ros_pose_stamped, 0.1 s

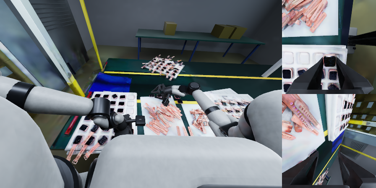R 523 -54 100, 22 80 -56, 1 57 82, 56. L 248 98 90, 0 -35 -94, -100 -7 2, 36. Base. Camera 60 56 567, 70 -2 -71, 1 -100 4
right_pose: {position: {x: 0.5226, y: -0.0539, z: 0.1002}, orientation: {x: 0.055, y: 0.882, z: 0.458, w: 0.095}}
right_gripper: {position: 0.0560}
left_pose: {position: {x: 0.2476, y: 0.0982, z: 0.0901}, orientation: {x: 0.722, y: -0.669, z: 0.122, w: 0.128}}
left_gripper: {position: 0.0356}
base: {forward: 0.0000, left: 0.0000, turn_left: 0.000}

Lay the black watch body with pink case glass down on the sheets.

right_pose: {position: {x: 0.5155, y: -0.0531, z: 0.1066}, orientation: {x: 0.058, y: 0.868, z: 0.484, w: 0.095}}
right_gripper: {position: 0.0569}
left_pose: {position: {x: 0.2586, y: 0.0939, z: 0.0966}, orientation: {x: 0.716, y: -0.666, z: 0.146, w: 0.152}}
left_gripper: {position: 0.0248}
base: {forward: -0.0001, left: 0.0001, turn_left: 0.000}
